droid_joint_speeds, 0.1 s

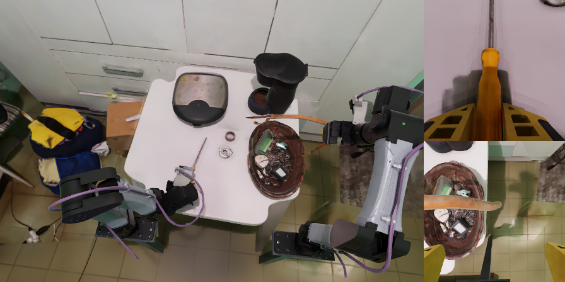R joints -14 78 98 -84 -6 -12, 273 -361 311, 44 0 -90, -1 -100 0, 93. L joints -66 84 13 16 -36 -40, 191 123 14, 73 -19 -65, -24 -97 0, 20. Camera -138 8 965, 48 3 -88, 9 -100 1

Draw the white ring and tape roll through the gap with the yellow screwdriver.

[0.00, 0.00, 0.00, 0.00, 0.00, 0.00, 0.00, 0.03, 0.02, 0.01, 0.02, 0.01, 0.02, 1.00]
